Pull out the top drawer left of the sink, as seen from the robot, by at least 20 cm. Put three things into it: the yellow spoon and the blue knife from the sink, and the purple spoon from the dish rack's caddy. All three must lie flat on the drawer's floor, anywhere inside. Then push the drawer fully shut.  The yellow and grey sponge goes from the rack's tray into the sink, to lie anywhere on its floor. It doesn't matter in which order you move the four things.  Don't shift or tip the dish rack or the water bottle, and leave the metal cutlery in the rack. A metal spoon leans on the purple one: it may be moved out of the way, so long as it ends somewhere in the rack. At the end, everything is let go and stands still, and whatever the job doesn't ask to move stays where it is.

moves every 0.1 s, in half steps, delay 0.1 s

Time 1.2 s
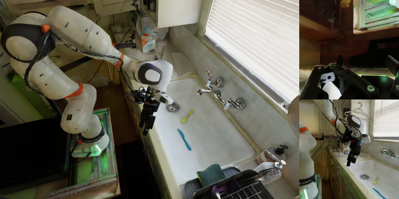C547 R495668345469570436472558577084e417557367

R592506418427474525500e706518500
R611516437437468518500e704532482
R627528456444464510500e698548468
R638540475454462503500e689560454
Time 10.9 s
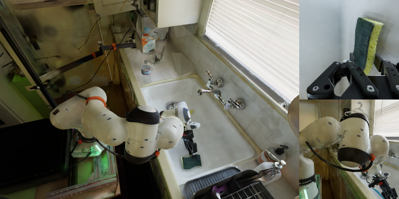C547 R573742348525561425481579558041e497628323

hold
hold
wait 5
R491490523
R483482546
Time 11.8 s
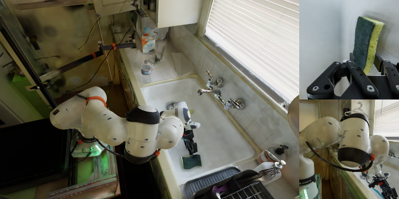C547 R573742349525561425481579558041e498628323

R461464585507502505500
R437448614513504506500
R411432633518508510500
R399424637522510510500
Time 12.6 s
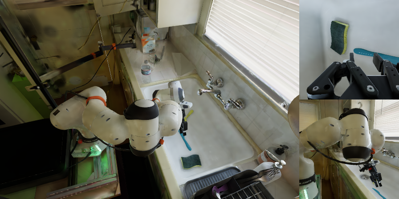C547 R557728385521577440475564573041e499624327

R374398596524508507500
R371396589523508506500
R371398586523508506500
R371400586523506506500
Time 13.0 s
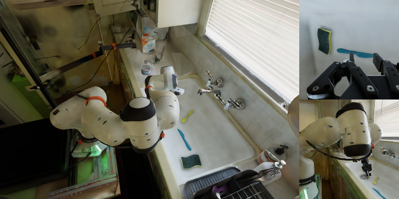C547 R541715404517586452474551582041e498620327

R369410585524506507500
R366420586524506507500
R361438587525508510500
R358454592527508511500
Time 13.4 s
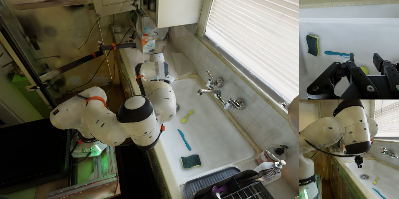C547 R524702420515592465472538588041e498618328

R350470596528506512500
R346482598529506515500
R339490598529506515500
R337496597528506516500e521524541
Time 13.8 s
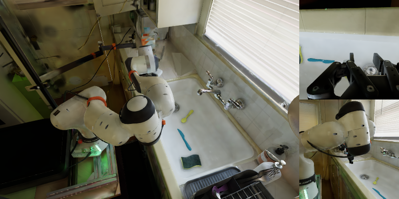C547 R503698436511597479471524593041e500620332

R336498594528506516500e519518547
R338498593526504515500
R346510591526506515500
R352522593528506516500
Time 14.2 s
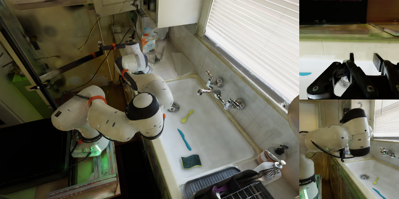C547 R479698452505600494469507595041e503624340

R370548598531506514500e518526563
R384566602535506512500e515532563
R401586607537508513500
R414598608538508512500
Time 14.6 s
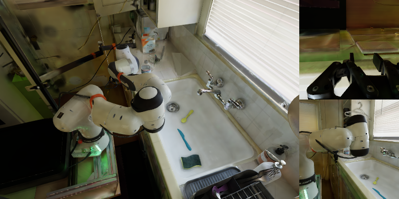C547 R459705468498599511470489595041e506627350

R426600619535510509500e509552593
R433600631532510510500e503552616
R446596647525512505500
R457592659521512502500
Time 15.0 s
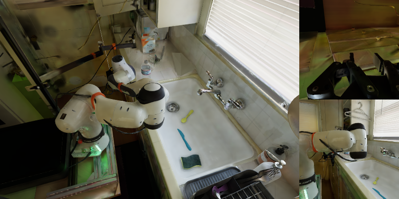C547 R448721484495595530472470591041e507635363

R460576672523512494500e470536668
R458564679528514490500e456528671
R460538676537514482513
R462516673542516473513
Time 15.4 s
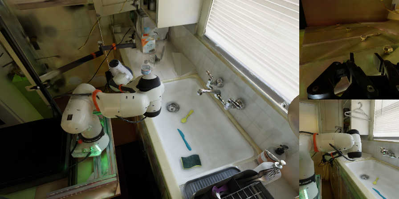C547 R441733507501591542472459587042e504641385

R469502641537516477514e441492625
R479500609531514483505e447484599
R498498567520512489500
R514494536512512493500
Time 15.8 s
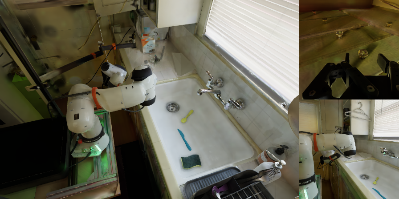C547 R434735527512580558470447579058e496642403

R521490515505510496500
R523488506504508498500
R519490504503508499500
R515490503503508499500
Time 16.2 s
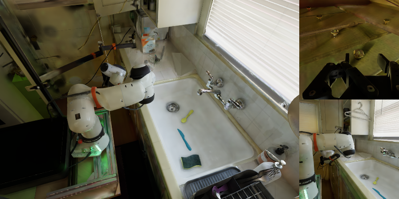C547 R434735530515579560470446578058e494642406

R512492501501506498500
R507494500
hold
R495500497
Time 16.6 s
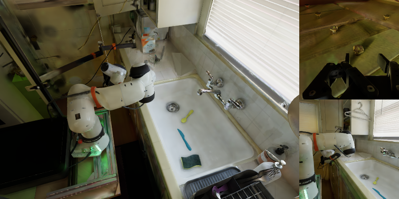C547 R437734531516578561472445579058e494640406

R493502495
R495502497
R498502496
R501502496
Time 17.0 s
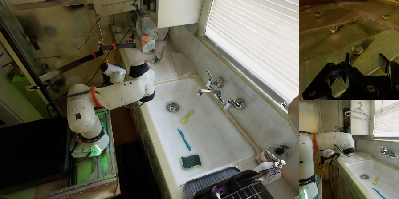C547 R436734531517578561472445578058e494639407

R501502496
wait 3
R503516509
R505532521
R508552537
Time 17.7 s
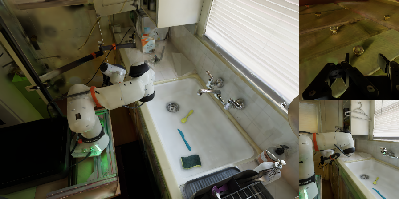C547 R436735531517578560471445579058e493639407

R506568552e464532546
R499570558e461534551
R493566556503498507500
R490548544503498507500
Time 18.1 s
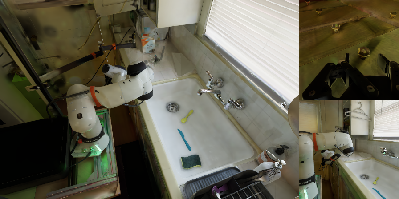C547 R439742534520578559471447580058e491640411

R487534533503498507500e481528521
R485526521502496508500
R485522514502496508500
R486520510502496508500
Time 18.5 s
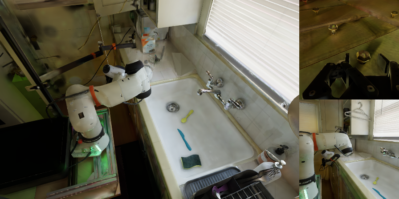C547 R440744538520578560471446579058e488641415

R486520510500498507500
R489520509501498506460
R490516508499498504460
R493510507501498503460
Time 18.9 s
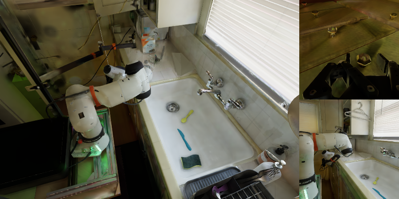C547 R439746539518578560472446579050e488643415

R497504505500498500460e495498507
R501498503501498498465e497492505
R502496501501498498471
R480496494500496500471
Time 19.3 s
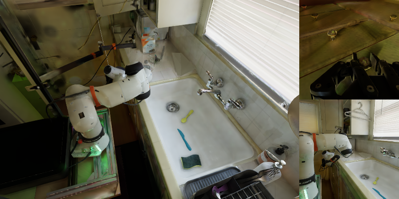C547 R438747539516578560473445579029e487644415

R459498486499494502471
R423498474498492506490
R387498464496490509490
R356498452497488512490
R337498447495488514490
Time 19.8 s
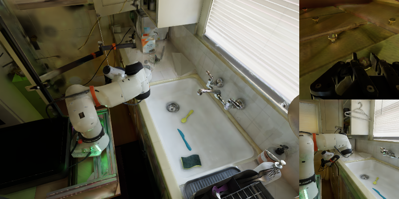C547 R433747538514579560473445579029e487644416

R333496444494488515490
R337496447493490514490
R346496448494492513490
R354496451494494513490
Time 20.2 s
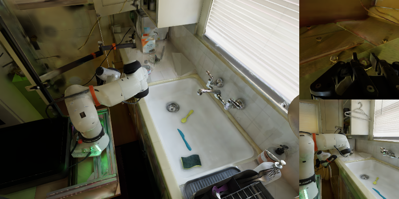C547 R413748531505581559471445578029e484644419

R357496453494494513490
R362496454493496514490
R379496461494496513490
R397496466495498511490
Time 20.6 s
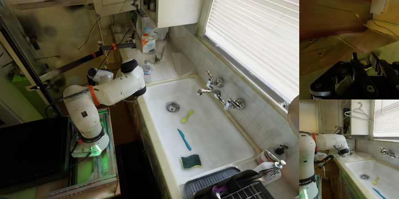C547 R395748525498582558470445578029e480645422

R433496478494500508490
R460494487497504505490
R482494495498506503529
R492494497496506502529
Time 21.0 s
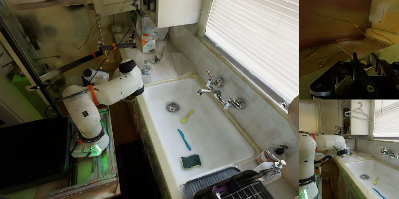C547 R385748522493582556469445577029e477647424

R494494498497506501529
R496494499497506501522
R501496498497506501513
R504496498
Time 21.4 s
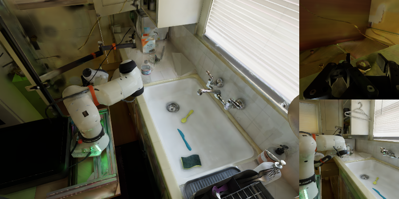C547 R384747522493583556471445578056e477648424

R505498496
R507498497
R505498496
R504498498
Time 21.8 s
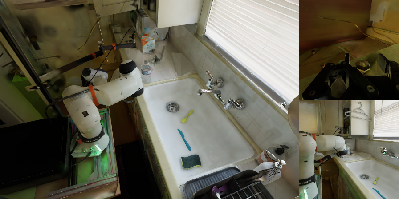C547 R384747522494583555472445579058e477648424

R502498497
R502498497
R502498497
R501498496
R501498496
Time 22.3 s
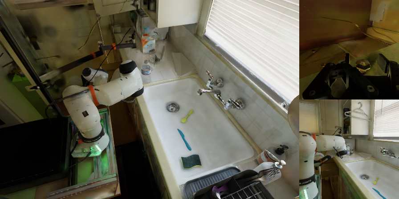C547 R384747522494583555473445579058e477648424

R499498497
hold
hold
hold
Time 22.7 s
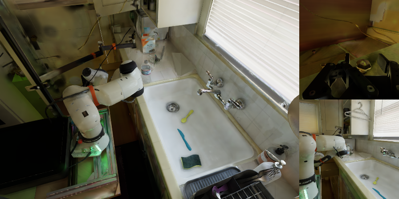C547 R384747521494583555473445579058e477648424

R498474496
R497450493
R492424502500488514500
R492410509499476526500
R499404516498464538500
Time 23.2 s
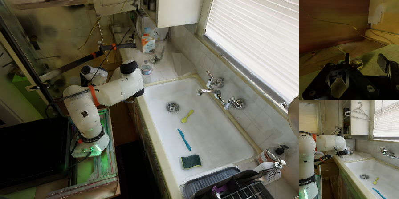C547 R381740521489583555474445579058e479647422

R506406519498460545500e539452468
R534414504499462540500e539436464
R558422493499466533500
R596436466498472518500
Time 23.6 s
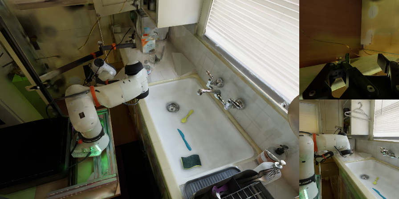C547 R382727522460579547473441576058e487643415

R623442441495476507500
R641448414496480499500
R651448400496482495500
R651442392499484494500
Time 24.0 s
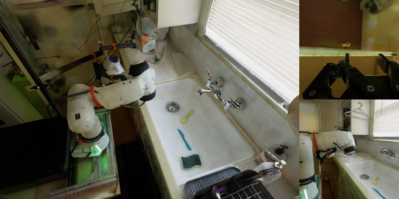C547 R399718515450577539470442575058e496635403

R648442390498486492500
R643438390502490489500
R639436392505492489500
R638438393508490484500
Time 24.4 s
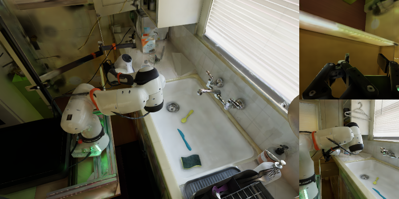C547 R422709501448577537466442574058e505628378

R641440396511488481500
R645446401512484475500
R652450405513480470500
R656456410515474464500
